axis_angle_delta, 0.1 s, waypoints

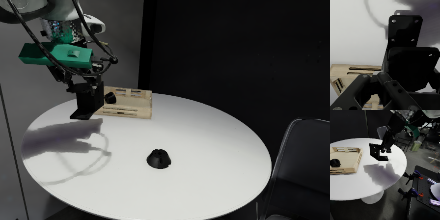R 509 89 157, 35 23 -91, -58 82 -2, 56. Camera 194 -374 319, 82 44 -36, 51 -85 12

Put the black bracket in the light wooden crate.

position: 6.2 1.4 -1.0; rotation: 0.10 0.98 0.16 1.8; gripper: 1.7
